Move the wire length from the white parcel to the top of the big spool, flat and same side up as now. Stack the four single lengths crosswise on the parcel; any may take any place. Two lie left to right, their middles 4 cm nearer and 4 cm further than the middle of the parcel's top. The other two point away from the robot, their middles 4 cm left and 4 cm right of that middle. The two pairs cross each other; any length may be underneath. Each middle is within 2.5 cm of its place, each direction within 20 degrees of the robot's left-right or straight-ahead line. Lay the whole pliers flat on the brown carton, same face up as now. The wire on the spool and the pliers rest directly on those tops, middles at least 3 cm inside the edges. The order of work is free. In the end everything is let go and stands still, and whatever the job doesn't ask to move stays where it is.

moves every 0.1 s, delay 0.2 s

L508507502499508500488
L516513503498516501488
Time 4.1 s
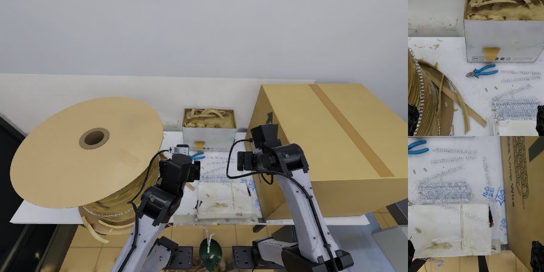C551 R550646335502588548600500496094 L482644337502554584600500497094

L522518505497523501483
L527515506499527501488
L531513508500530500482
L534513508500531500488
L535513508500532500483
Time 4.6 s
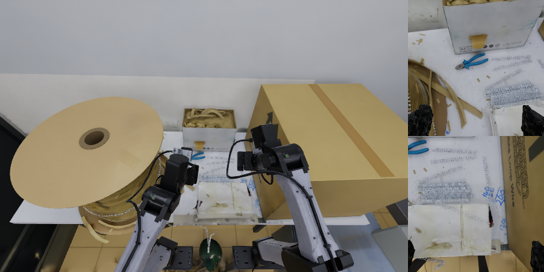C551 R550646335502588548600500496094 L486652338516560579598500480069

L535512507501532499488
L534512507502532499486
L533513506502532499492
L533513505502532500500
L532513505502532500500
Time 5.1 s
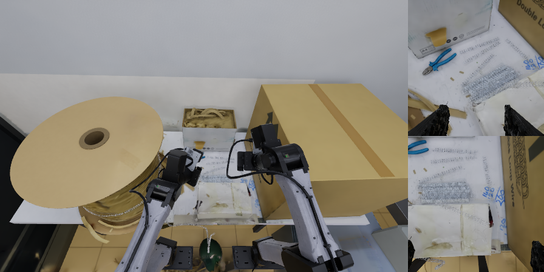C551 R550646335502588548600500496094 L496661340540565565586498448044

L531513504503532500500
L530511504503532500500
L530507505504532500500
L530504506505532499500
L530503504505532499500
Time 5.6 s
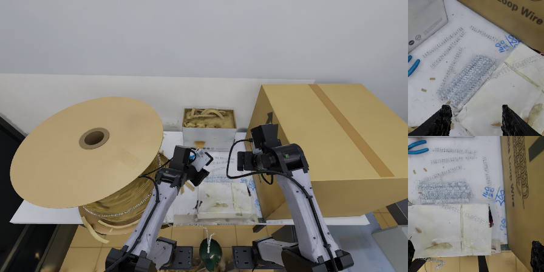C551 R550646335502588548600500496094 L506671341558570543562496422042

L530506500503532499500
L530509498501532500500
L532511495500533500500
L531512494500533500500
L530513492500533500500
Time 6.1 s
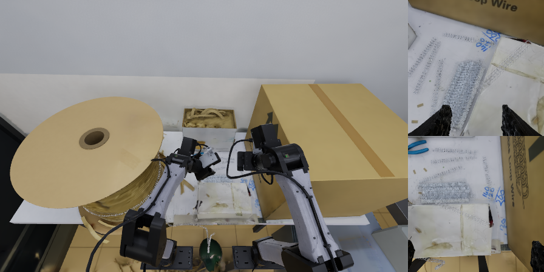C551 R550646335502588548600500496094 L515678346567571523533499406042

L529513492499532500500
L528514490499532500500
L527514490498532500500
L526515488497531501500
L525517487496529501500
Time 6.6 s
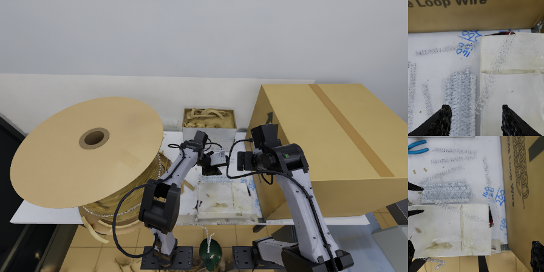C551 R550646335502588548600500496094 L525685349567574500497502400042

L523519484495526501500
L518521482494520500500
L514521482494515500500
L511518483494510499500
L510514485494507499500
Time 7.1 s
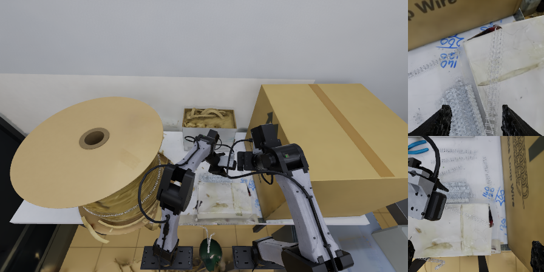C551 R550646335502588548600500496094 L534694349561577481467503406042

L509513487494505499500
L508513488494503499500
L508515488494503499500
L507515488494502499500
L507516488494502499500
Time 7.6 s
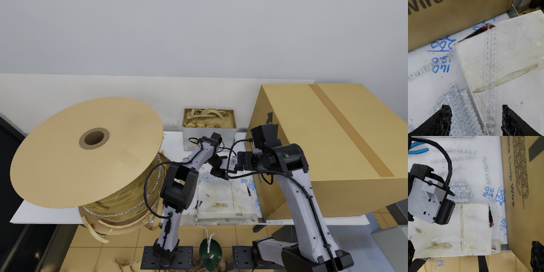C551 R550646335502588548600500496094 L536698348560577478462503408042

L507516488494502499500
L506514489494501499500
L505511489493501499500
L504509489493501499500
L504507489493501500500
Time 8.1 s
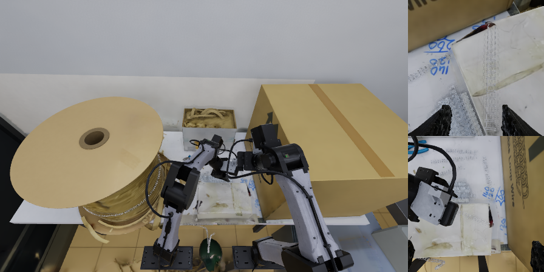C551 R550646335502588548600500496094 L537701347560577478461504408042

L504507489493501500500
L504507488492501500500
L503506489493501500500
L501502491494500499500
L500499493495500499500
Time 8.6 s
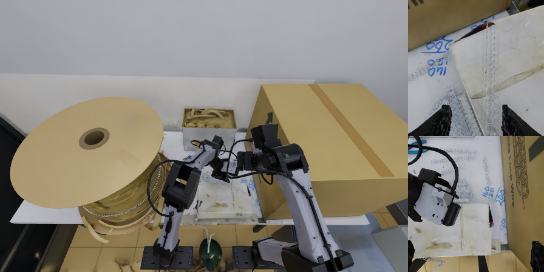C551 R550646335502588548600500496094 L538703347560577476460503408042

L499499494497500500500
L499499496
L499500498
hold
hold
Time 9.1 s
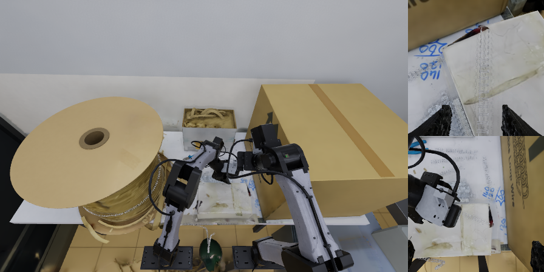C551 R550646335502588548600500496094 L538703345560575473460499408042

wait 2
L502505498
L505510496
L508513495
L511513499503501498500
L512513502504500498500
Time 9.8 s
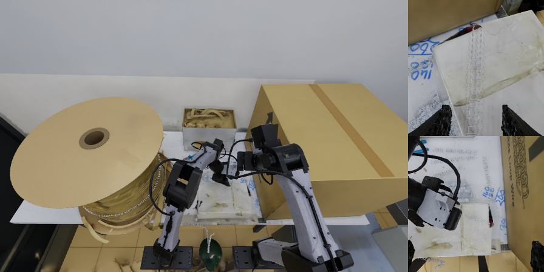C551 R550646335502588548600500496094 L538705342559575470460495409042

L512513504505500498500
L510514505504500498500
L509515506504500498500
L507511508504500498500
L505510508504500498500
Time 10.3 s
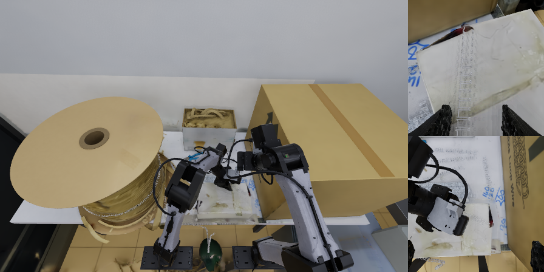C551 R550646335502588548600500496094 L541710339558575469459495409042

L505509509505500498500
L504509508504500498500
L504511508504500498500
L504511508504500498500
L504511507504500498500
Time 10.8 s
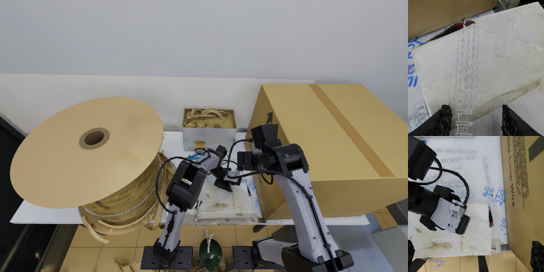C551 R550646335502588548600500496094 L541714339559575469459495409042

L503509507504500499500
L503509507504500499500
L502508507504500500500
L502508507504500500500
L502508507504500500500
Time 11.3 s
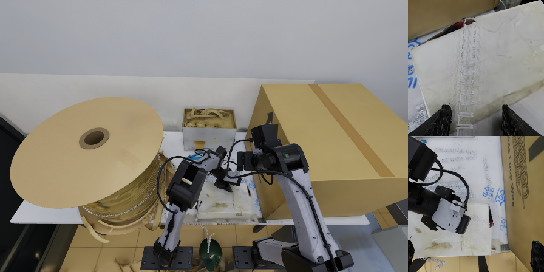C551 R550646335502588548600500496094 L542714339560574469459496409042

L502508507504500500500
L502508507
L502507506
L501507506
L501507506
L501507506
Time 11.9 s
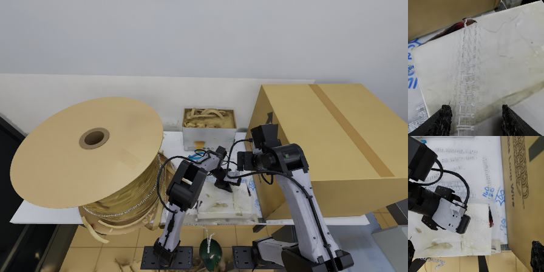C551 R550646335502588548600500496094 L542715339560574470459496409042

L501506506
L500506506
L500506506
L500506506
L500506506
L500506506
L500506506
L500506506
L500506506
L500506506
L500506506503500501460
L500506506503500501460
L497508506503500503480
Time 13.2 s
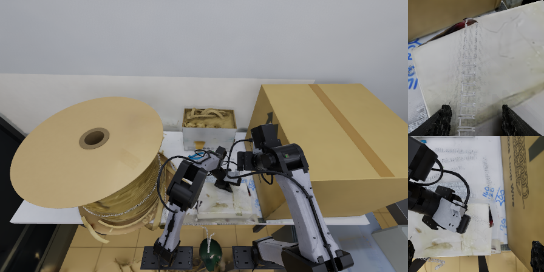C551 R550646335502588548600500496094 L543715339561573469459497409031

L496508506503500504489
L496507505503500504489
L496506505503500503489
L496490505503500503490
L496475505503500503490
L496469505503500503490
L494456505503498502490
